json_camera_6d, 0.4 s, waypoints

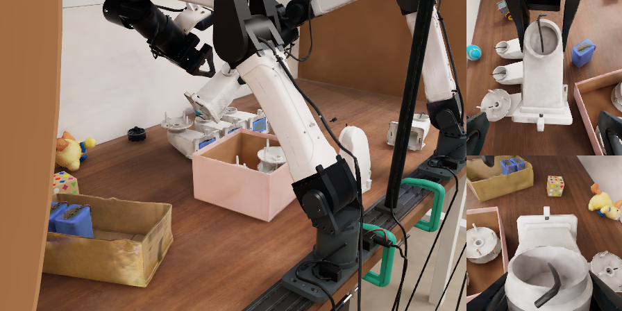R 1 -185 1104, -71 64 -28, -63 -41 66, 55. L -79 -193 1006, 47 34 81, 67 46 -58, 92. Camera 480, -1 -92 -40
{"right": {"position": [0.001, -0.185, 1.104], "rotation": [-0.311, -0.646, -0.697, -0.628, -0.411, 0.661], "gripper": 0.055}, "left": {"position": [-0.079, -0.193, 1.006], "rotation": [0.571, -0.821, 0.017, 0.673, 0.456, -0.583], "gripper": 0.092}}

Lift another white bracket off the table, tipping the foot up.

{"right": {"position": [-0.006, -0.199, 1.085], "rotation": [-0.212, -0.642, -0.737, -0.663, -0.459, 0.591], "gripper": 0.014}, "left": {"position": [-0.078, -0.192, 1.007], "rotation": [0.576, -0.817, 0.020, 0.671, 0.459, -0.583], "gripper": 0.092}}
